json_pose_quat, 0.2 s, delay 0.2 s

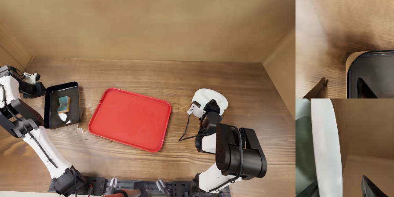R 388 -350 101, 90 -38 -23, 22 -8 97, 40. L 450 576 43, 33 -8 -94, 30 -94 18, 31. Camera 20 -43 797, 49 3 -87, 4 -100 -1
{"right": {"position": [0.388, -0.350, 0.101], "rotation": [0.519, 0.650, 0.438, 0.341], "gripper": 0.040}, "left": {"position": [0.450, 0.576, 0.043], "rotation": [0.066, 0.972, 0.164, 0.156], "gripper": 0.031}}

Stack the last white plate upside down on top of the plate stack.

{"right": {"position": [0.345, -0.333, 0.061], "rotation": [0.473, 0.690, 0.451, 0.311]}, "left": {"position": [0.452, 0.575, 0.043], "rotation": [0.065, 0.972, 0.162, 0.157], "gripper": 0.030}}
